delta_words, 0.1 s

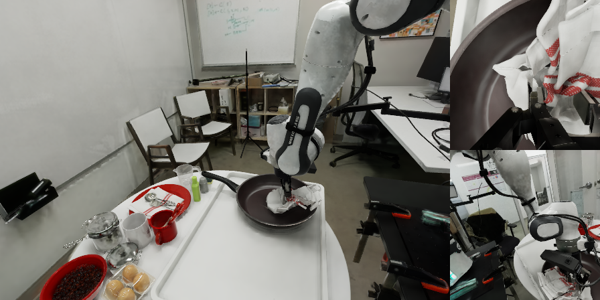R 211 573 699, 17 98 11, -10 13 -99, 37. Camera 627, -3 45 89, 100 7 0

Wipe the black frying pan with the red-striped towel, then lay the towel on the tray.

R up 10 away 9 tipaway 2 cw 3 tipleft 3 close 37
